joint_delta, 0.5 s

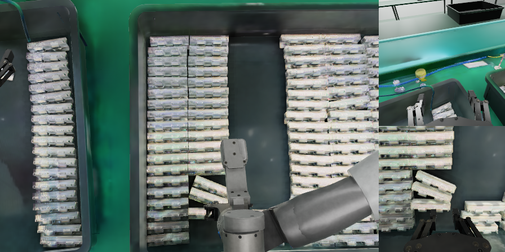R joints 75 27 -115 -132 140 -23 -80, 210 -51 115, 23 2 -97, 2 -100 -2, 27. L joints 14 28 -29 -125 -30 46 -25, 464 339 325, 92 -25 -29, -26 -97 1, 72. Camera 177 20 1046, 20 -1 -98, -4 -100 0

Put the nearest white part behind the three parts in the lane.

R491459486511518466499500
